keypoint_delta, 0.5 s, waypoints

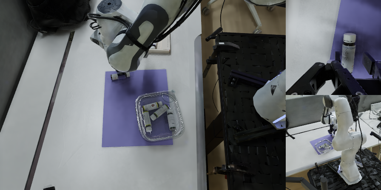R -93 801 515, 0 100 0, 22 0 -98, 39. Camera 842, 0 89 46, 100 0 0

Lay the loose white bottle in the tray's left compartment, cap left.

R496522501498499504499499495
